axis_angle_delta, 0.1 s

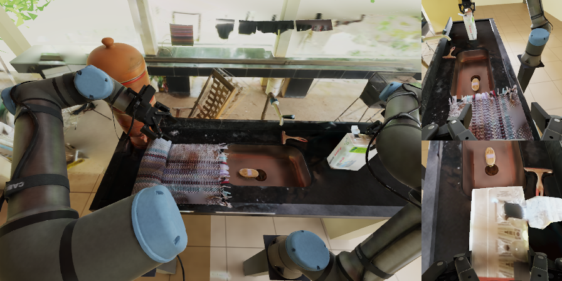R 455 -739 220, -2 43 -90, 100 -6 -5, 69. L 355 164 388, -10 -76 -64, -99 13 0, 88. Camera -97 21 894, 63 0 -78, 2 -100 2

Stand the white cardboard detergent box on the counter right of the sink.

right position: -0.1 -0.6 -0.4; rotation: 0.47 0.52 0.71 0.2; gripper: 3.0
left position: 0.0 0.0 0.0
